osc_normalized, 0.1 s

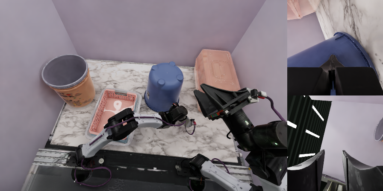R 125 -170 583, 78 55 29, 24 16 -96, 37. L 368 -207 76, 75 -47 -47, -37 29 -88, 0. Camera -137 -14 939, 54 3 -84, 8 -100 2

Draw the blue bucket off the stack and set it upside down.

[0.000, 0.000, 0.000, 0.000, 0.000, 0.000, 0.18, 0.051, 0.046, 0.001, -0.003, -0.001, 0.024, 1.00]
